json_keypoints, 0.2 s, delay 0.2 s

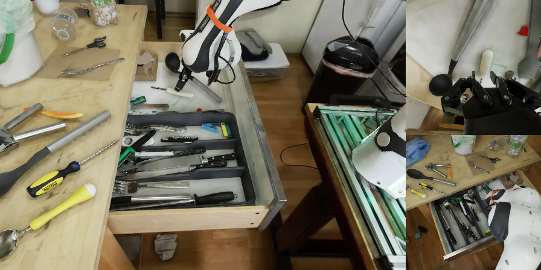R 566 -405 67, 37 -17 -92, 23 97 -8, 45. Camera 501 367 666, -4 -65 -76, -100 -1 6
{"arm": {"points": [521.8, -385.2, 177.0, 558.1, -436.5, 69.8, 573.0, -373.8, 64.4]}}

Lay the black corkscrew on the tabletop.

{"arm": {"points": [496.5, -331.6, 252.5, 527.3, -361.9, 137.3, 534.8, -308.5, 137.9]}}
